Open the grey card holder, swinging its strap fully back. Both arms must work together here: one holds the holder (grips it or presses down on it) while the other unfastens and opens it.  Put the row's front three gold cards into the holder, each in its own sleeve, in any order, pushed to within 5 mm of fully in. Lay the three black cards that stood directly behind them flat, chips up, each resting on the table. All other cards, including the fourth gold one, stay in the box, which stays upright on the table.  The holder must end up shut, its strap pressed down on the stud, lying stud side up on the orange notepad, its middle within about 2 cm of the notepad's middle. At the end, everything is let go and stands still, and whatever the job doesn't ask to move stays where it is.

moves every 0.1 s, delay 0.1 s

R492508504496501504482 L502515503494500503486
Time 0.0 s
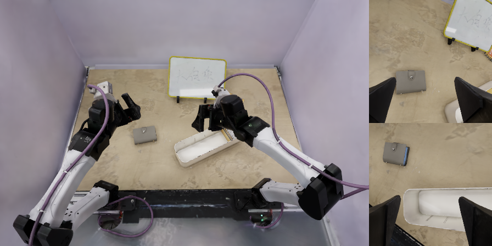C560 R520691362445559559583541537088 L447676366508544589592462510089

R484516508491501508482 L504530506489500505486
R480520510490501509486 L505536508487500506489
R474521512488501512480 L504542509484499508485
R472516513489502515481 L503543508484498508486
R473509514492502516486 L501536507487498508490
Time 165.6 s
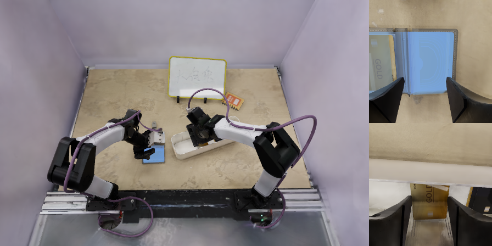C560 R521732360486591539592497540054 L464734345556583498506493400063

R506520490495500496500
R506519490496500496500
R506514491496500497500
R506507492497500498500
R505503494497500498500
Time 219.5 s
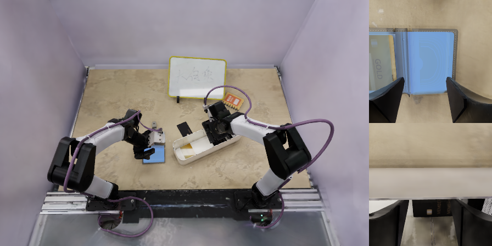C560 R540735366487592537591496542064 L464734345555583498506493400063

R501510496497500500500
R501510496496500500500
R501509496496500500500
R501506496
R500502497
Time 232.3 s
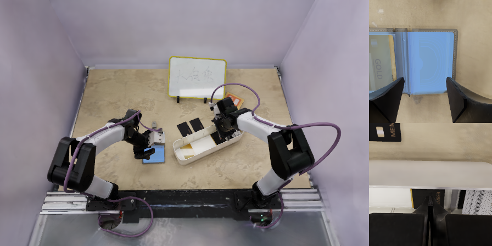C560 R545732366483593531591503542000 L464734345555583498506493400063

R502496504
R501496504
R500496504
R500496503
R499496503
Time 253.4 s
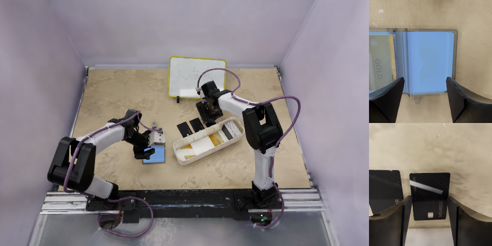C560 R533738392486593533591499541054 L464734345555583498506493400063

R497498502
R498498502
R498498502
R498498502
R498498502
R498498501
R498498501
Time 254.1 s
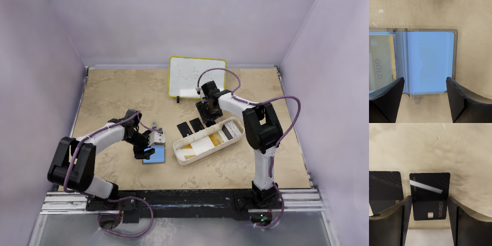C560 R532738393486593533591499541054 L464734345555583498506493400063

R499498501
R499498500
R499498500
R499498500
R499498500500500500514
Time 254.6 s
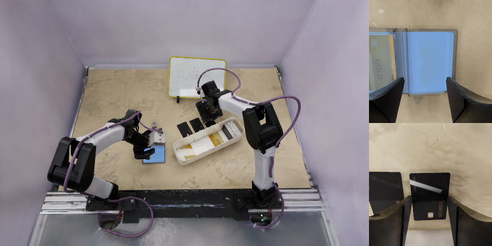C560 R532738393485593533591500541054 L464734345555583498506493400063

R499497500500500500505
R500497500500500499509
R500497500
R500497500
R500497500
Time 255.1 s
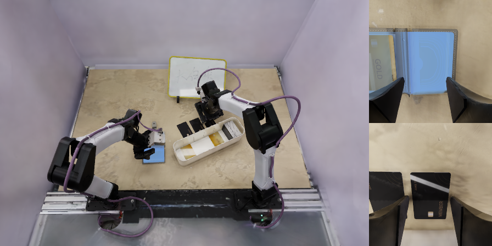C560 R532738393485593533591500542063 L464734345555583498506493400063

R500497500
R500497500
R501493501
R501488502
R500479503
R499472503
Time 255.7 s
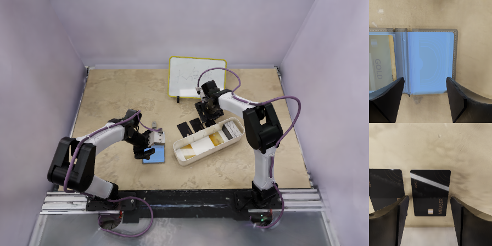C560 R532737392485594532591500542063 L464734345555583498506493400063

R499462502502500501500
R500453502
R501443498503500502500
R501434493504500502500
R503435480504500501500
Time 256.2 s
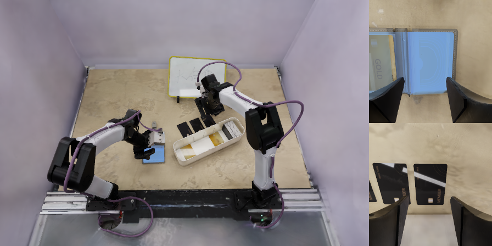C560 R532726393486594531591500542063 L464734345555583498506493400063

R506442468504500500500
R511457458503500499500
R512472451502500498500
R512487455
R513499457500501497500
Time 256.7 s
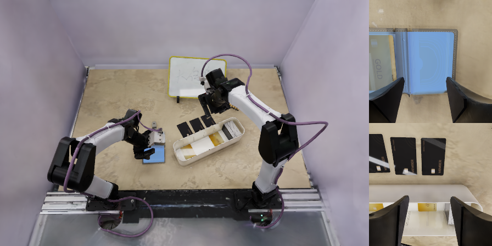C560 R535710380485593533591499542063 L464734345555583498506493400063

R513506459501501497500
R510506467502501498500
R506512475504501499500
R503518484507501500500
R503531489506501500500
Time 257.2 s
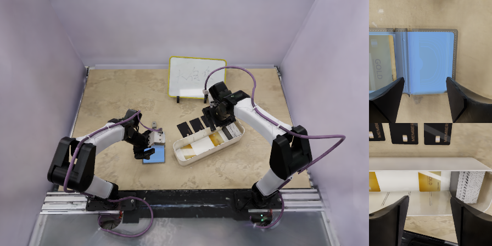C560 R540713367489595530591497542063 L464734345555583498506493400063

R501534495506501501500
R497524506507501503500
R496519511508501504500
R496516512507501503500
R498517510506501503500
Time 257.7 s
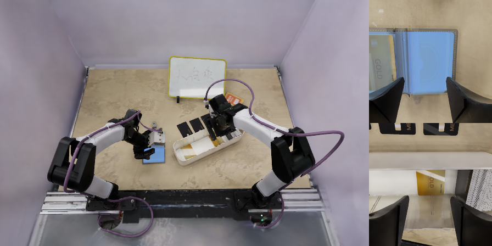C560 R541724363489595531591497542063 L464734345555583498506493400063

R499516507504501502500
R500514506503500502500
R500513505
R500513504
R500514503
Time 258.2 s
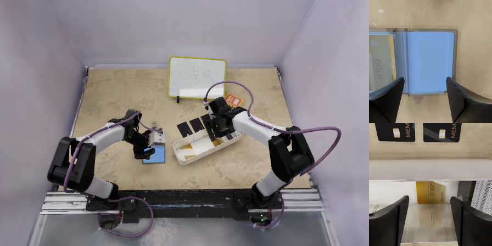C560 R541728365488593534591497542063 L464734345555583498506493400063

R500515502
R500514502
R500511502
R500509502
R500507502
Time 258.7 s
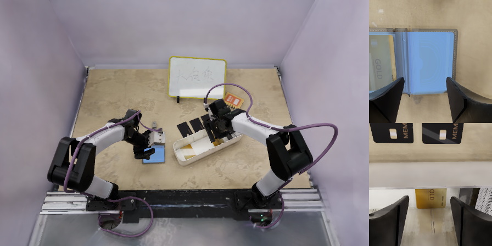C560 R541731365488593533591497542063 L464734345555583498506493400063

R501506502
R501506501
R501506500
R501506500
R500503501
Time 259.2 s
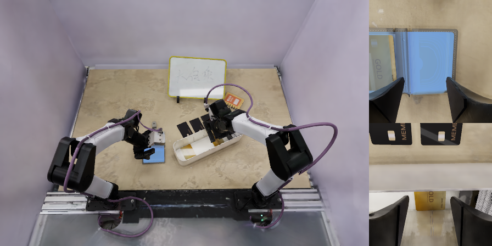C560 R541732365488593534591497541063 L464734345555583498506493400063

R499501502
hold
hold
hold
hold
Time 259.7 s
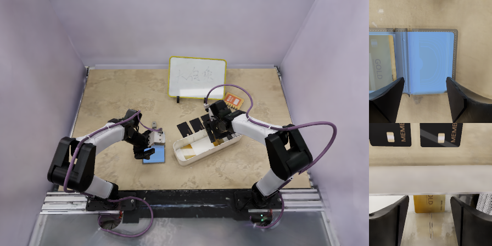C560 R541733366487593535591497542063 L464734345555583498506493400063

hold
R500503498
R501507498
R501507498
R500508499
R499508500
R499508501
R500508500
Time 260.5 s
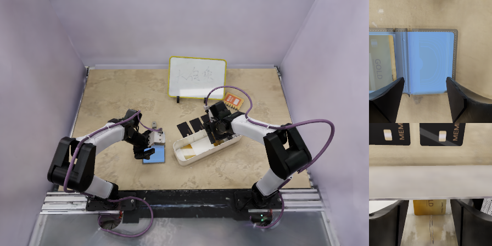C560 R542736365487593534591497542063 L464734345555583498506493400063

R499507501
R499505501
R499503502
R499502501
R500503500
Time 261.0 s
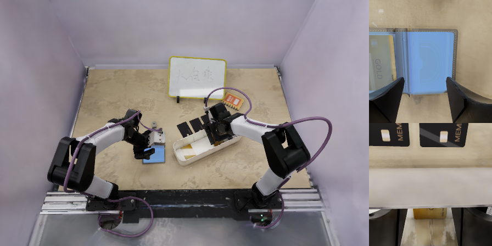C560 R542737365487593535591497542063 L464734345555583498506493400063

R500503499
R501503499
R501503499
R501503499
R501502499
R501502499
R501502499
R501502499500501500492
R501502499500501500492
R501502499500501500494
R502502499
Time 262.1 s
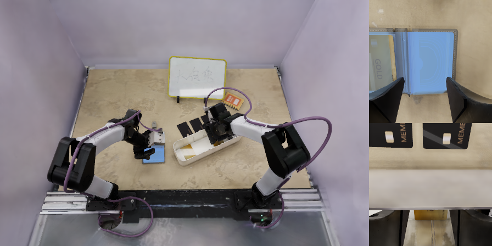C560 R541737365485593535590498543056 L464734345555583498506493400063

R503501499
R503502499
R503502499
R502502499
R503502499
R503502499
R503502499
R502501499500501499493
R503501499500501499493
R503502499499501498494
R503502499499501498495
R503502499
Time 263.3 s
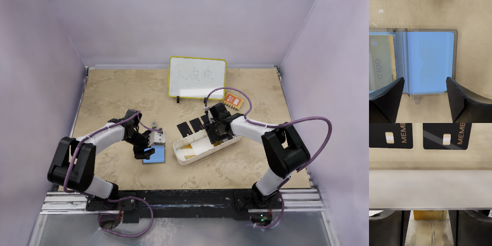C560 R541737365485593535591498542054 L464734345555583498506493400063

R503501499
R503501499499501498506
R503502499
R503501499
R503501499
R503501499
R503501499
R503501499
R503501499
R503501499
R503501499
R502498499
R502495499
R501489499
R501482499
R501472499
R499462500
R499454500
R499448501
R502448503503500502500
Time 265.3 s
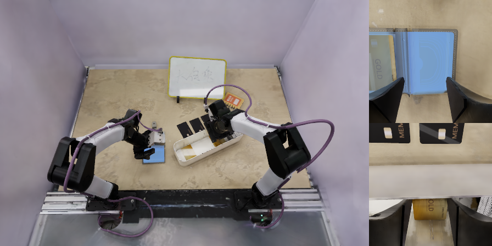C560 R542731365489594532591496542054 L464734345555583498506493400063

R504451504503500503500
R512460507503500503500
R518466509503500503500
R524473513503499503500
R523477514504497503500
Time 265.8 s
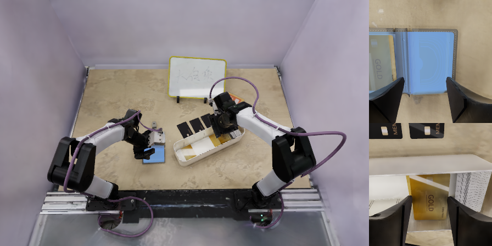C560 R547723366491594532592496539054 L464734345555583498506493400063

R515479510504496504500
R511482509504495504500
R507484508504495504500
R507486508504495504500
R503486507504496504500
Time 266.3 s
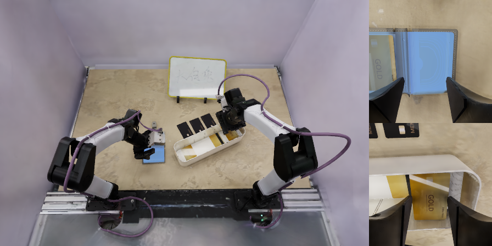C560 R555723370491594532592495539054 L464734345555583498506493400063

R500489505504496504500
R498492505504496504500
R498494505504497504500
R497496504504497504500
R496497504503497504500
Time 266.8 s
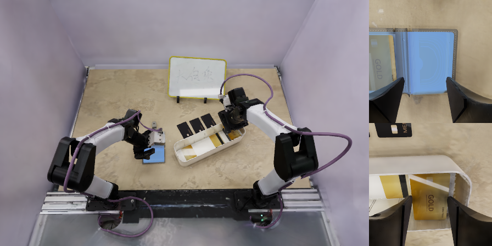C560 R557724371491594532592495540054 L464734345555583498506493400063

R495497503503497504500
R495498503503498504500
R495497503503498504500
R495497503503498504500
R495497503503498504500
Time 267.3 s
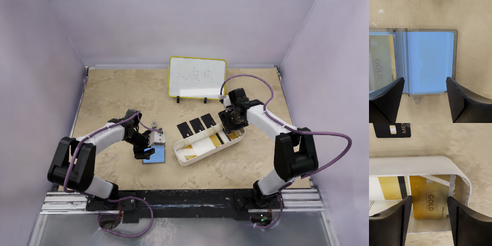C560 R557724371490594533592496540054 L464734345555583498506493400063

R495497503503498504500
R495497503503498503500
R495497503503498503500
R495497503503498503500
R495496503503498503500
R497496502503498503514
R499496501503498503500
R499496501503498503508
R498496501502498503500
R498495500502498503500
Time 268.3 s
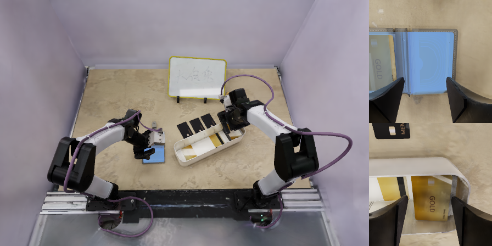C560 R558724372490594534591495540064 L464734345555583498506493400063

R497495500501498503500
R497495500501498503500
R497496500501499502500
R497494500
R497492500
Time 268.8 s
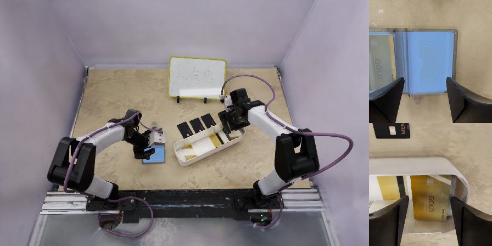C560 R558724371488593534591497541064 L464734345555583498506493400063

R497490500
R496488500
R496488500
R497488501
R498488502
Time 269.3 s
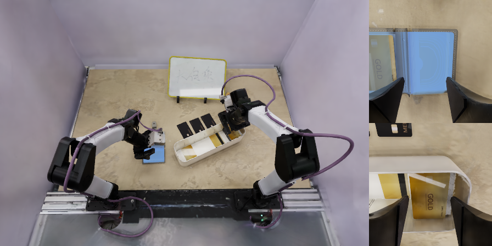C560 R558724371488594533591497541064 L464734345555583498506493400063

R498488503
R498489504
R497490505
R498494504
R499498502
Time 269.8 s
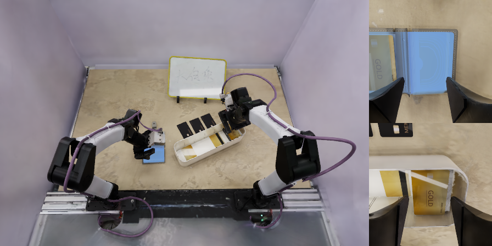C560 R557721371487593534591497541064 L464734345555583498506493400063

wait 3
R501502493497500496500
R503503486493501491500
R503505487491502485500
R503507491490503480500
R504511494493504476493
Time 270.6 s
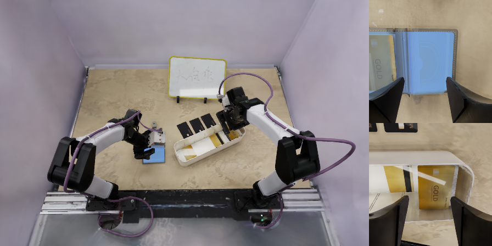C560 R555719369494595531590491542064 L464734345555583498506493400063

R506514493496505473493
R509513491501505472488
R509509494506505471493
R510509498509505470487
R510510499510505469492
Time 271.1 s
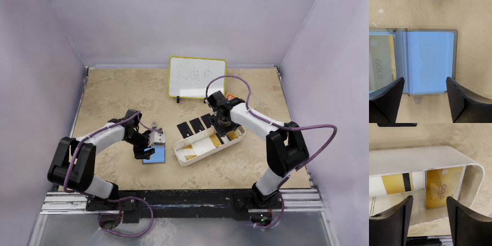C560 R552722367518593532585469542051 L464734345555583498506493400063

R513509500507505475494
R515507501508505476492
R515505503509505476492
R515504503507503480490
R514505503504502484495
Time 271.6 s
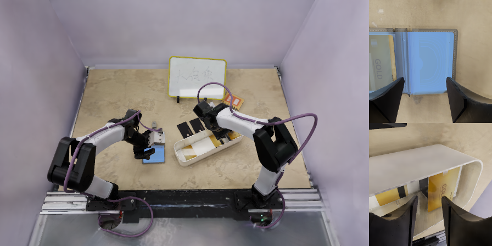C560 R552725367541581541575444536035 L464734345555583498506493400063

R517503503502502489493
R518501503502502491495
R516503502501502493490
R514504501500502493493
R513505500500501493495
